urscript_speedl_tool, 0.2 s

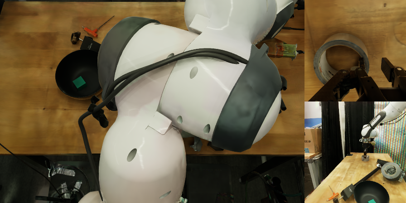R 289 758 505, -2 100 1, -100 -2 5, 30. Camera 817, 0 91 41, 100 0 0

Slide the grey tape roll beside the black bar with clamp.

speedl(in_tool([0.000, 0.003, 0.001, 0.01, 0.00, 0.00]), a=5)
rq_move(254)
